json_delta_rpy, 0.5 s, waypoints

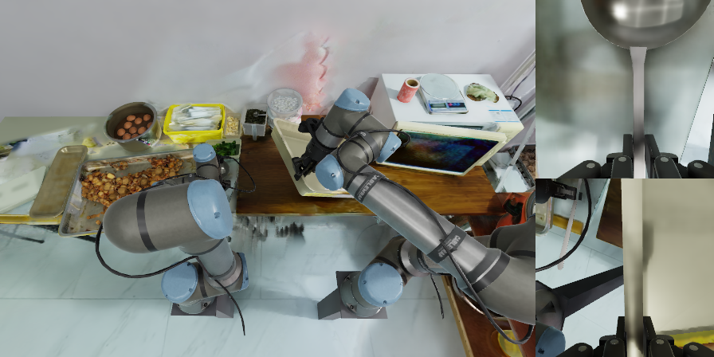R 318 -68 309, -14 36 -92, 32 -86 -39, 15. L 409 265 22, 5 0 -100, 8 -100 0, 13. Camera -142 21 1046, 52 2 -85, 2 -100 -1

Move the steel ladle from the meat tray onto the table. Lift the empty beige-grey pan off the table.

{"right": {"position": {"x": 0.0, "y": 0.0, "z": -0.1}, "grip": 0.00}, "left": {"position": {"x": -0.4, "y": -0.1, "z": -7.6}, "rotation": {"roll": 0.0, "pitch": 0.2, "yaw": 0.0}, "grip": 0.00}}
